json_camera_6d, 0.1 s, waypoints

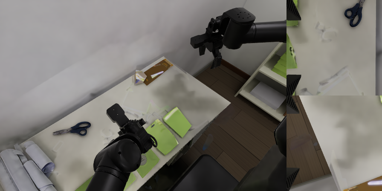R 356 -180 871, 13 53 84, -31 -78 54, 108. L -82 169 687, -27 28 92, 75 -54 38, 108. Camera 775, 0 -57 -82
{"right": {"position": [0.356, -0.180, 0.871], "rotation": [-0.942, 0.330, -0.062, -0.309, -0.780, 0.544], "gripper": 0.108}, "left": {"position": [-0.082, 0.169, 0.687], "rotation": [-0.601, -0.797, 0.063, 0.752, -0.536, 0.384], "gripper": 0.108}}

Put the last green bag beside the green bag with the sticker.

{"right": {"position": [0.356, -0.180, 0.871], "rotation": [-0.942, 0.331, -0.062, -0.310, -0.780, 0.543], "gripper": 0.108}, "left": {"position": [-0.091, 0.166, 0.682], "rotation": [-0.604, -0.796, 0.053, 0.749, -0.543, 0.379], "gripper": 0.108}}
